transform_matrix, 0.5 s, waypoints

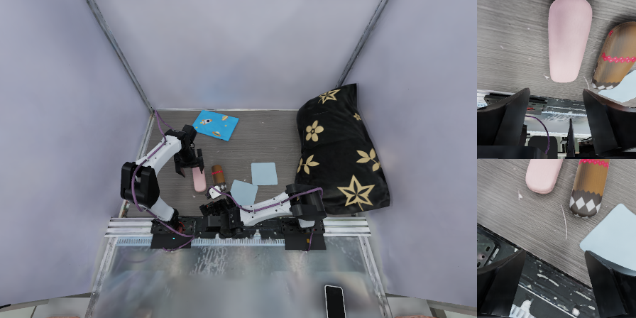R 74 92 86, 72 40 -57, 48 -88 0, 89. L 238 223 107, 1 0 -100, 23 -97 0, 81. Camera -179 -15 954, 50 1 -87, 0 -100 -1
right matrix: 0.495 0.481 0.724 0.074 0.274 -0.877 0.396 0.092 0.825 0.003 -0.566 0.086; gripper: 0.089
left matrix: 0.973 0.231 0.009 0.238 0.231 -0.973 0.001 0.223 0.009 0.001 -1.000 0.107; gripper: 0.081

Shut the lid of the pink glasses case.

right matrix: 0.497 0.483 0.721 0.073 0.274 -0.876 0.398 0.093 0.823 0.000 -0.567 0.086
left matrix: 0.973 0.231 0.009 0.237 0.231 -0.973 -0.001 0.223 0.008 0.003 -1.000 0.110; gripper: 0.082
